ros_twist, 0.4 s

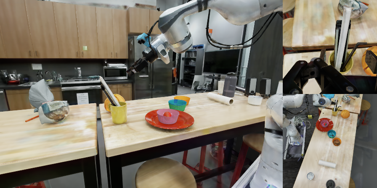R 548 292 265, 38 68 -63, 89 -44 7, 70. Camera -40 654 330, 78 -58 -24, -60 -80 -1

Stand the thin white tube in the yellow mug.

finished: true
